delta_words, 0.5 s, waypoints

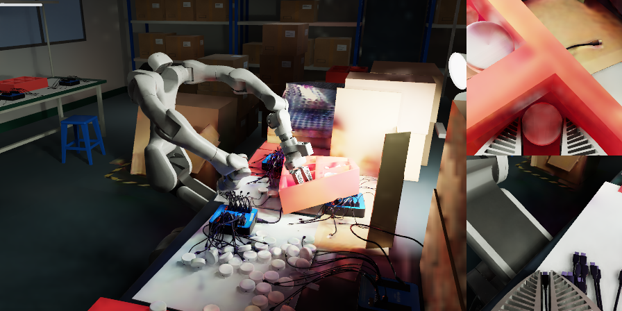R -54 824 1750, -25 68 69, 94 0 34, 8. L 322 748 1607, 38 88 -29, -68 5 -73, 48. Camera 845, 0 34 94, 100 0 0

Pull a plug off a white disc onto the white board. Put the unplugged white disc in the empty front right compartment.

R open 11 L near 1 tipaway 0 open 15
